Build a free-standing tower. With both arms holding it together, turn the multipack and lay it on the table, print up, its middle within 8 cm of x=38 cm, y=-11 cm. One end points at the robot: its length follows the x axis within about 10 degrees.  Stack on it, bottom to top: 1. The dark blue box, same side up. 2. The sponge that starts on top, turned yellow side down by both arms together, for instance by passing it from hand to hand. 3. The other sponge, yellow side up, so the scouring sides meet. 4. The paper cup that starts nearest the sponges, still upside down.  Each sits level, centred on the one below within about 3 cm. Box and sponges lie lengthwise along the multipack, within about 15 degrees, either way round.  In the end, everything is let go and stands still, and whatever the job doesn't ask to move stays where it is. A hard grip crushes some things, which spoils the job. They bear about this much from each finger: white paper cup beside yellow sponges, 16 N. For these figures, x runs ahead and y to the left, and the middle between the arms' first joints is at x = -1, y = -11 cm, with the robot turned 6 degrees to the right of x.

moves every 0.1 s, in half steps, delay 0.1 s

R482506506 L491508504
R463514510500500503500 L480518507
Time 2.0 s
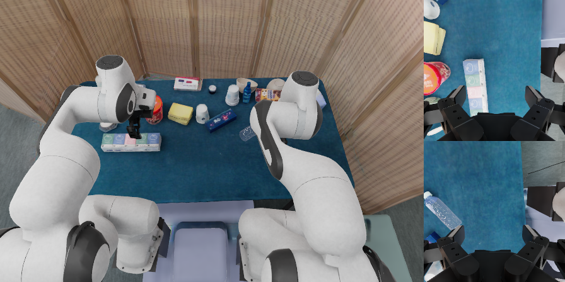C561 R561712366500600499491499400085e550626249 L436710377502600500495500400085e427627259

R425528519501498504500 L462534515500500503500
R393542530500498507500 L444552521499498506500
R360558539500498510500 L421574530500500510500
R338570543499498513500 L407590535499500513500
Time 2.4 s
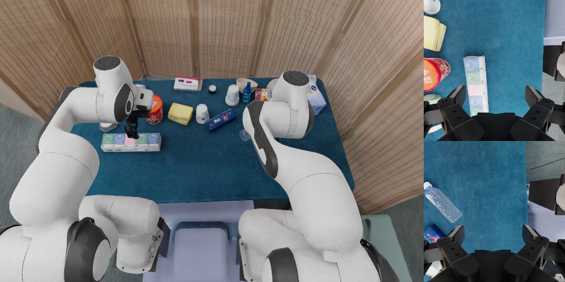C561 R552714368498600500493500400085e551625251 L432712379501600500497500400085e427626261

R328578545498498514500 L396602540499500516500
R325580548497498517500 L392608541497498517500
R326580549497498517500 L388610544497498517500
R324576553497498520500 L388612544497498520500
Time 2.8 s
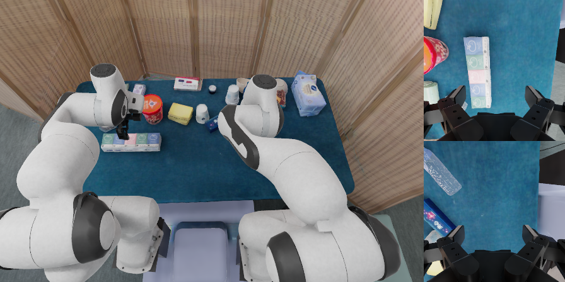C561 R527723374491600501495501400085e552622262 L418725384494600501499501400085e428622271

R322574557497498520500 L387612545497500520500
R319574557496498522500 L388614544497498520500
R317574558496498522500 L393610543497498517500
R317576558496498522500 L398606544497496517500
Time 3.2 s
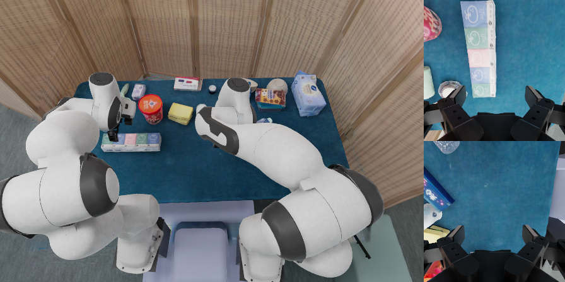C561 R502732381481598502498501400085e549619279 L402739390484599501500501400085e428619288

R316578559496498522500 L408600544498494514500
R314578560496498522500 L416598544499494513500
R313580559495498521500 L428592540500496510500
R311580560495498521500 L437588536499496508500
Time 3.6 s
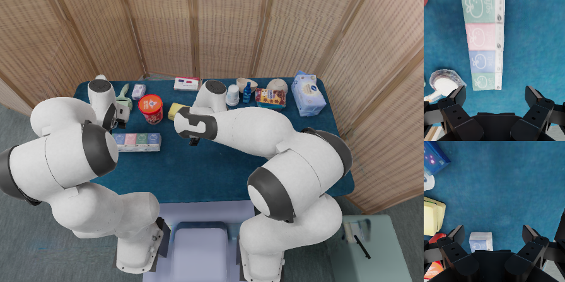C561 R477742387471596501500501400085e543621299 L389752394477597500501500400085e425619305

R318582559496498518500 L454582528499496506500
R326582556496498518500 L465576523
R345582552496500515500 L477566519
R360582549498500514500 L485558513
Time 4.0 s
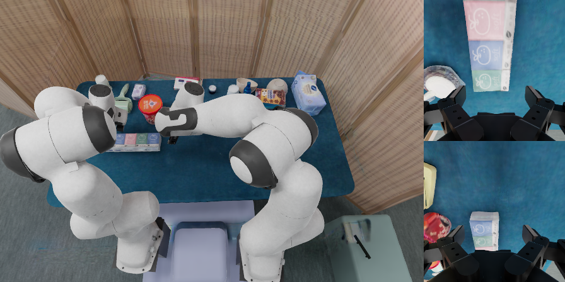C561 R450752394462592499503500400085e533630320 L383763397475597498502499400085e421622318

R389582541499502508500 L488540511
R409582534499502506500 L489526508
R440576523 L490516507
R464568519 L490510507
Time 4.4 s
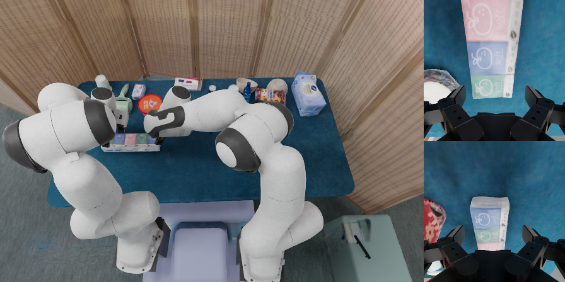C561 R437762398459591498503499400085e527638330 L382767398475597498502499400085e419624323

R482548516 L492510506
R488530514 L494510505
R491516511 L492510503
R491508509 L496510501
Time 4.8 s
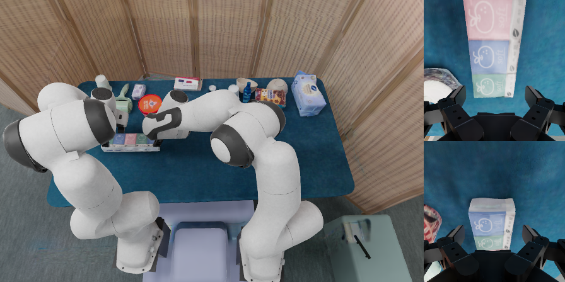C561 R435768399458591498502499400085e524643335 L382768398474597499503499400085e419624324

R493508507 L497506502
R494508505
R495510504
R497508502
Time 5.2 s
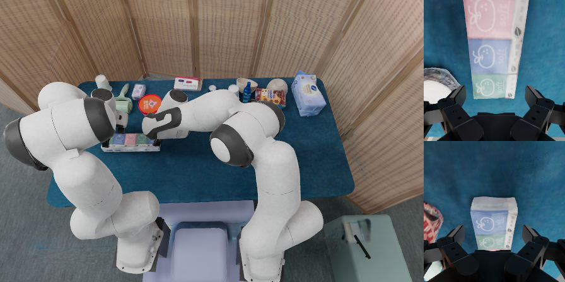C561 R434768400458591498503500400085e524643335 L381769398474597499503500400085e419625325

R498506501
hold
hold
hold
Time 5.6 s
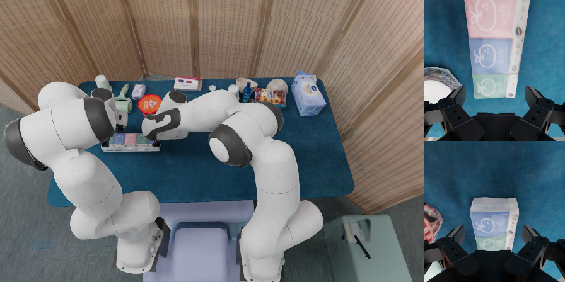C561 R434769400458591499502500400085e523644335 L381769399474597499503500400085e418625325

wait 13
R487508499 L493508507
R476518500 L484518519
R477528502 L486528518
R482538506 L487540517
R491546511 L491550511
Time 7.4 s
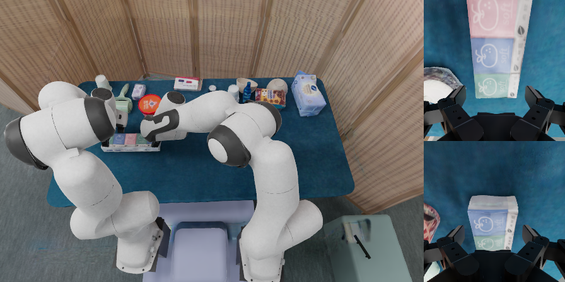C561 R432771399459591498503499400085e522645336 L381770400474597499503500400085e418625326

R496548515 L493554507
R498548514 L492554506
R498546511 L491552504
R499544506 L492550503
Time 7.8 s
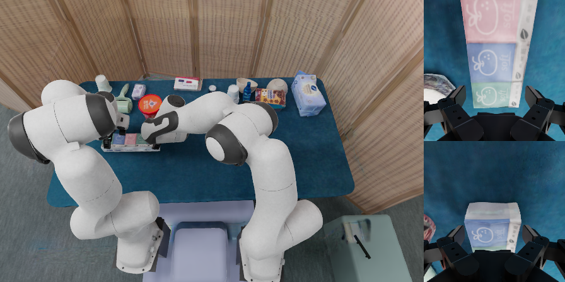C561 R433776399459591498501499400085e521648338 L381775399475597499503499400085e417627330

R501542504 L496548501
R498532504 L495538504
R496520505 L495528506
R495512506 L494518509
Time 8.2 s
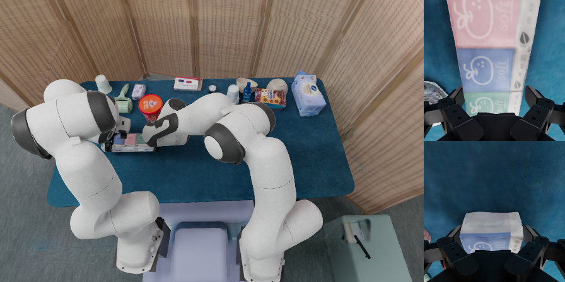C561 R434781399460591499501499400085e520650340 L381780398475597499503499400085e416629334

R495506506 L493514510
R493504507502498503465 L491510511501500502465
R495504506502498503465 L491510509501502502465
R494504505501498504469 L495508506501502502469
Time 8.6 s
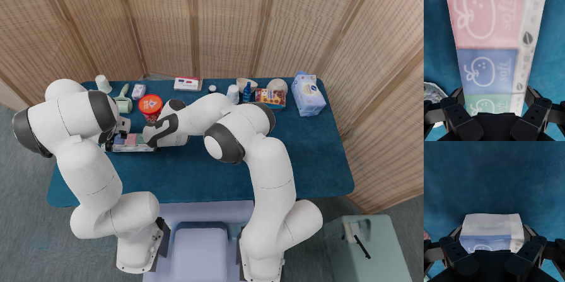C561 R433781399459591499501500400072e520651340 L381780399474597499503500400072e416630335

R494504502500498503478 L497506502500500500478
R496506501500498503484 L500508500500500500484
R497506500500498503484 L502508499499500498484
R496506498500500503484 L502508499499500498484
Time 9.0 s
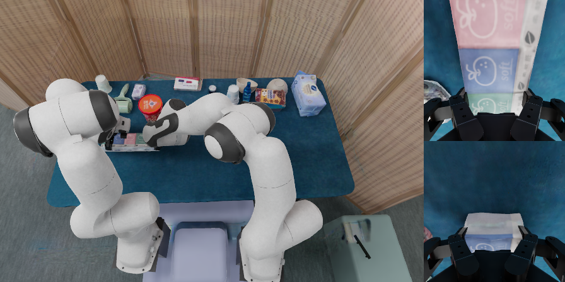C561 R433781400459591500502500400065e521651340 L380780399474596500503500400066e416630335

R496506498 L502508499
R498506497 L502508499
R498506497 L502508499
R498506497 L502508499
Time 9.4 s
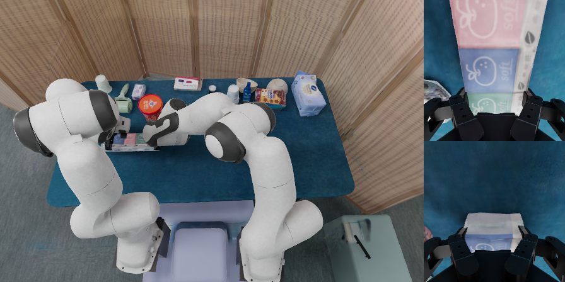C561 R433781400458591500502500400065e521651341 L380780399474596500503500400066e416630335

R498506497 L502508499
R498506497 L502508499
R498506497 L502508499
R498486497 L502490499
R498466497 L503470498
R504428505498490501490 L508430487499490498490
R509390513497478500490 L516392474499480498490
R544372517497460500490 L556374445499460498490
R578368515498446497490 L596370418499446498490
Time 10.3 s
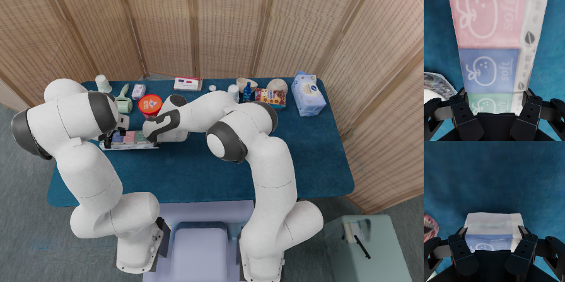C561 R433773404457590497510501400065e524649340 L380773399473596497510500401065e419627328

R607394512499432496490 L641398391499432498490
R622424508499422496490 L668428374500422497490
R617454505499418496490 L682456366500416497490
R604472501499414496490 L682474366499414498490
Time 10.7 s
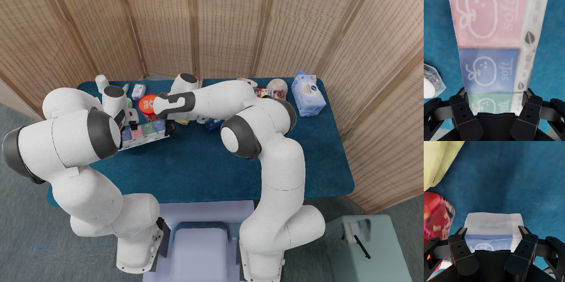C561 R446763409460590485538502408066e533644340 L398762389476596490539500408065e425620313

R586482497499414496490 L681482375499412498490
R572486497498412497490 L678484381500412500490
R563490494498412497490 L682486393500412500490
R559494492496412498490 L686488403500412500490
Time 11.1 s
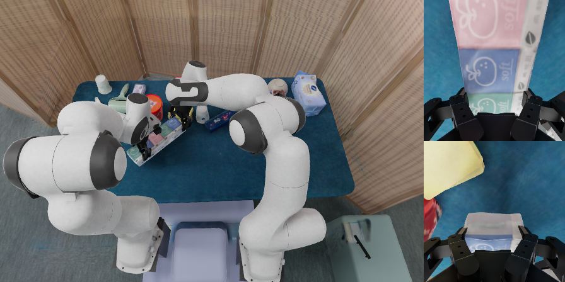C561 R463762412472591470576502435066e538646344 L429762372483597480577500436065e431618301

R560498484495414496490 L693490415500414500490
R561500478495416496490 L699494423500416500490
R565512470495424496490 L692506435502424499490
R570524467496430495490 L685518445502430499490
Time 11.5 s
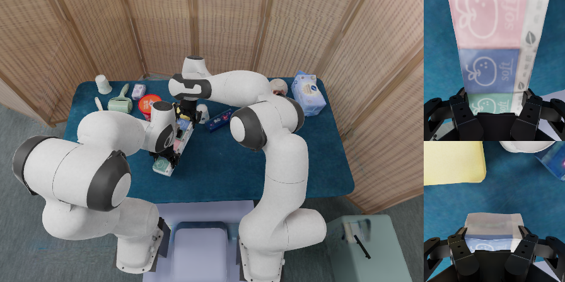C561 R471763412485591462595503468066e539650347 L455763361491596475595501469065e434618298

R563548472496448495490 L649544464500448497490
R557568476498462494490 L616564476500462497490
R542576482498478494490 L569574487498478497490
R529576486500488493490 L540576494495488496490
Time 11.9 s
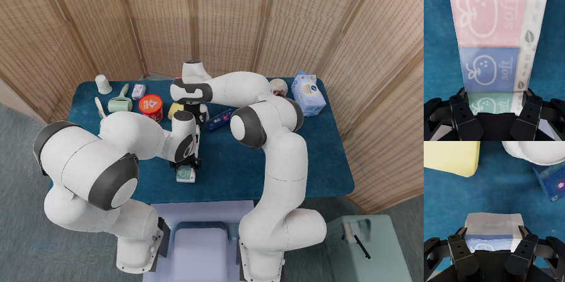C561 R478770409495591458600503495066e540652349 L476769356497597476600501495066e439619304

R520560490500494493490 L520562498496494495490
R518542494503496493490 L511548502
R516518498503498493490 L506526505
R514502499503498493490 L506510508
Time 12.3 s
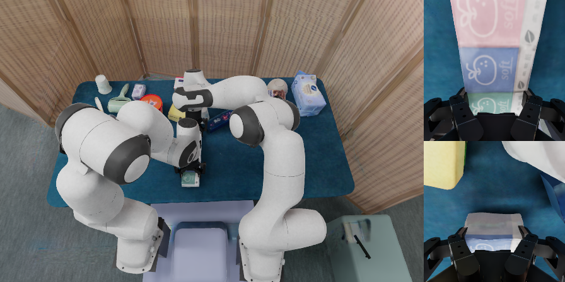C561 R479780407497590456600502498065e539657352 L479779354499596474600501498066e443622316

R513492501503498493490 L501500509
R513494501503500493490 L501498509
R513494501503500493490 L501498509
R513494501503500493490 L500498507
R512494499503500493490 L500498507
R513494498503500493490 L500498507
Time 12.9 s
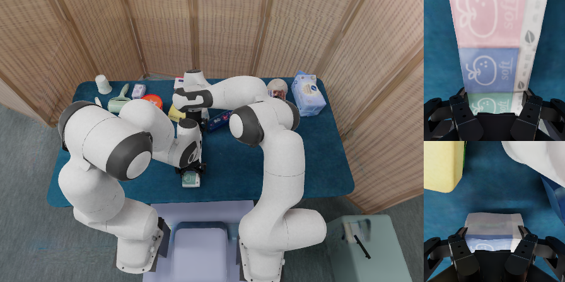C561 R479781408497590457600502498065e539658352 L480780354499596474600500499066e443623318

R512494496 L499498506
R511494495 L498498504
R510494493 L496498501
R509496491 L496498498
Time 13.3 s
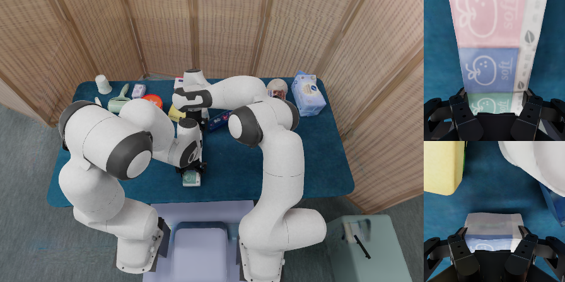C561 R480780408498591458600501499066e539657352 L480780355500597475600500499066e443623318

R509498489 L496498498
R509498489 L495498496
R506498488 L495498496
R506502488 L495502496
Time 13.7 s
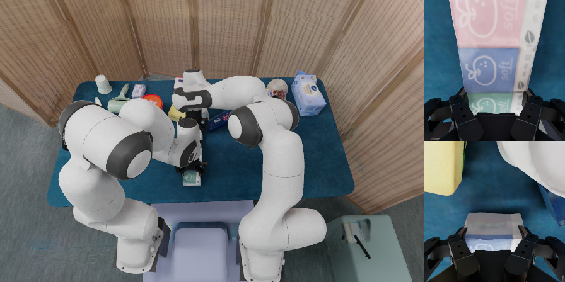C561 R480780409499591459600501498066e538657352 L480780355501597475600499499066e443623318

R506506488 L495506496
R506506488499500498519 L495506496498500501519
R506504488499500498519 L495504496498500501519
R506504488499500498519 L495504496498500501519
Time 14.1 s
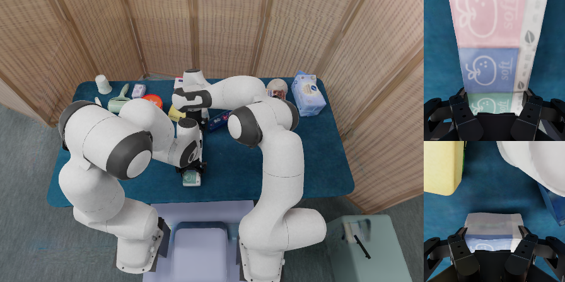C561 R481781408500591458600500499074e538657352 L480780356501597475600499499075e443623318

R501500494498500501511 L495504494498500501510
R498494501 L499502488
R497490502 L499502486
R498484501 L498492484
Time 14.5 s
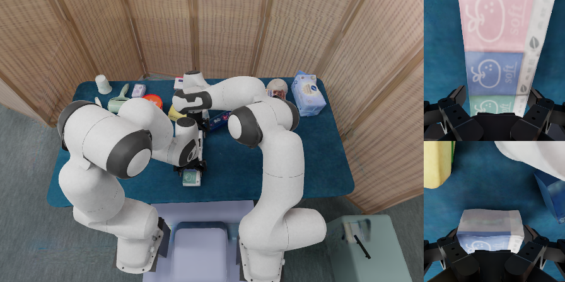C561 R481781407501591458600499499085e538656351 L479780356501597475600499501085e443623319

R499478498 L498482484
R498468497 L498472484
R498458497 L498462484
R496420498 L501428487
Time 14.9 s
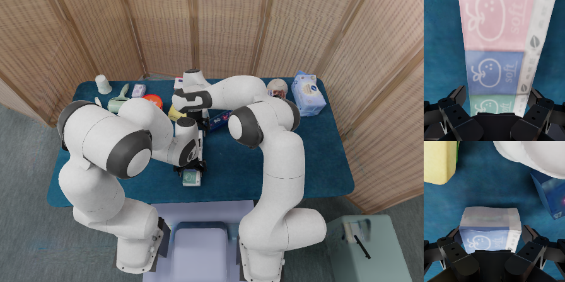C561 R482778407501591459600499500085e539654350 L479779356501597474600499501085e443623317

R493384497495502504500 L503398490
R513356511495504504500 L495366506502490503500
R530340525495504504500 L485346521506478505500
R571380555501518502500 L458370558510462507500
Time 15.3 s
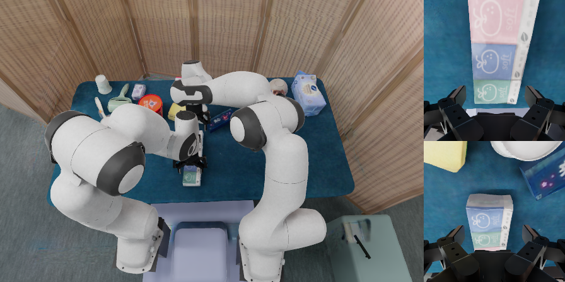C561 R483764408502592460600497500085e540648346 L480769357501596473600499502085e440620308

R603428578506532501500 L433404588511448509500
R612480584515554497493 L423448615511438512500
R609512579521572492493 L423482629509432513500
R590530570529584492500 L446500640507426513500
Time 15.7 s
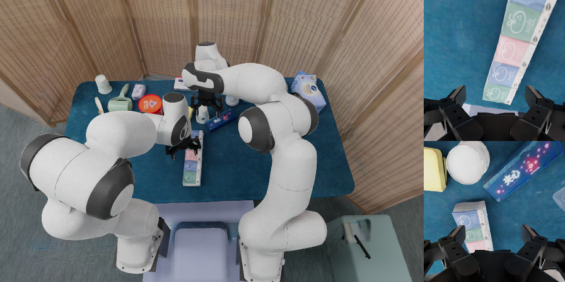C561 R499751420500594467598494482080e545642341 L472755372505598481596500526085e436619297

R575532559533590488500 L471512651507424513500
R566540551535590487500 L493518661507422513500
R564546548537590486500 L506522666507422513500
R545564532532578487500 L516524669508424511500
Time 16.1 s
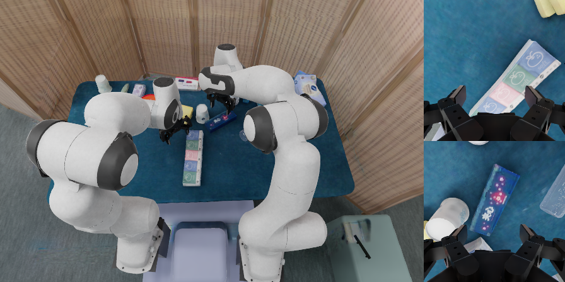C561 R513756431496599485580494440078e548640339 L465754393506599489580502560085e436620310

R527580517526566488500 L520522671508426511500
R506580505517544493500 L522520664508432511500
R494574502511526495500 L522518657507438510500
R490552507506512498500 L523520641507448510500
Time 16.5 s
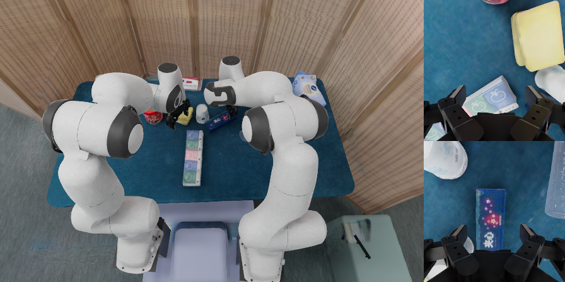C561 R519766433500600498557498418078e547639339 L466756417504600496553501585085e435625327

R491536511503506500500 L524522628506456508500
R493522515 L520532604503466508500
R493516515 L518538586503472508500
R493516515 L513542555500482507500
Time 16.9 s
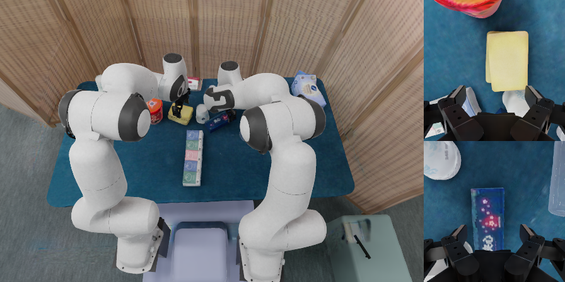C561 R519769432501600499554499416078e546640339 L468760435503600500535499594085e436632340

R491516514 L511540532500488507500
R492516513 L508526519502494506500
R494514512 L508510511502496506500
R494508512 L507496510504496505500
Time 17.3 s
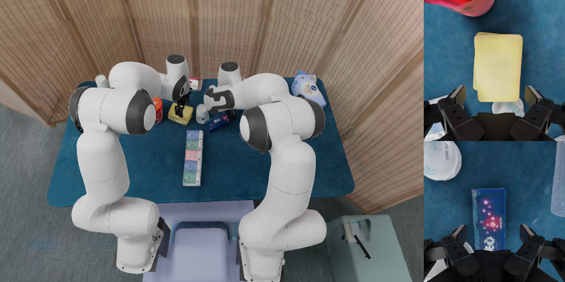C561 R518770433500600500554499416078e546641340 L468767439502600499530501595085e438637347

R494502509 L506488508504496505500
R496498505 L506486508504496505500
L506488505504498505500
L507490503
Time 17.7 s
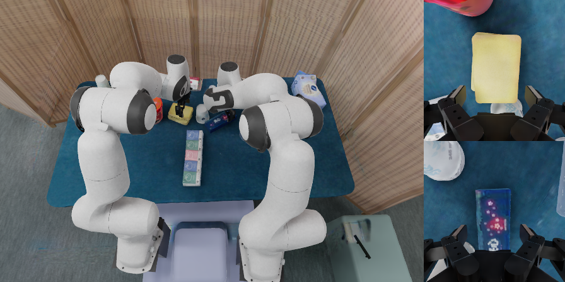C561 R518771435500600500553500415078e546642341 L469767440502600499529500596085e438638348

R502498496 L504492499
R502498496 L500494497
R502498496 L496494498
R502498496 L495496496
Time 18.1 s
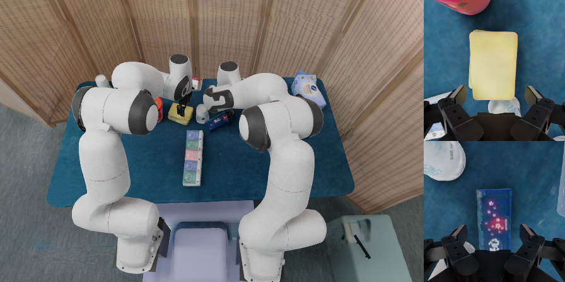C561 R517771435500600500554500416078e546642341 L470767440500600501529499596085e439638347

R502498496 L495496496
R501498494 L498496497
R502498496 L499496496
R501498494 L498498494
